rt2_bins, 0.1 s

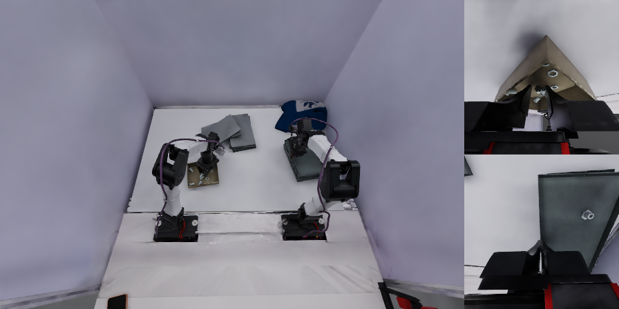R 326 -291 92, 33 7 -94, 16 -99 -2, 2. L 268 191 19, -6 4 -100, -61 -79 0, 34. Camera -167 40 969, 50 -1 -87, -1 -100 0

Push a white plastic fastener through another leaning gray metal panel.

0 128 128 128 128 127 128 255 128 128 128 128 128 128 161
